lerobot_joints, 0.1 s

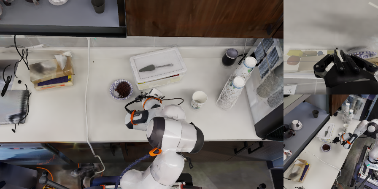R joints -45 30 38 -144 -4 206 -26, 606 -9 42, 65 15 -75, -23 97 0, 21. Camera -71 17 1384, 45 -1 -89, -2 -100 0
{"j1.pos": -45.0, "j2.pos": 29.6, "j3.pos": 37.9, "j4.pos": -144.0, "j5.pos": -4.3, "j6.pos": 206.2, "j7.pos": -26.4, "grip.pos": 24}

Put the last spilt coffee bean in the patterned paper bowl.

{"j1.pos": -41.7, "j2.pos": 35.7, "j3.pos": 35.6, "j4.pos": -138.8, "j5.pos": -4.7, "j6.pos": 208.5, "j7.pos": -27.9, "grip.pos": 24}
